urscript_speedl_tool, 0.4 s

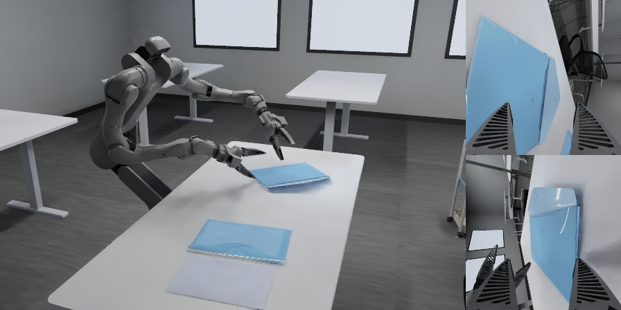R 124 755 1928, 84 41 35, -38 91 -16, 119. L 270 719 2029, 44 59 -68, 32 -81 -50, 118. Camera 838, 0 34 94, 100 0 0

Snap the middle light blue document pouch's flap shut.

speedl(in_tool([0.111, -0.005, -0.039, -0.03, -0.27, -0.12]), a=5) # right
rq_move(0) # right
speedl(in_tool([0.000, -0.038, 0.027, 0.00, 0.00, 0.00]), a=5) # left
rq_move(0) # left
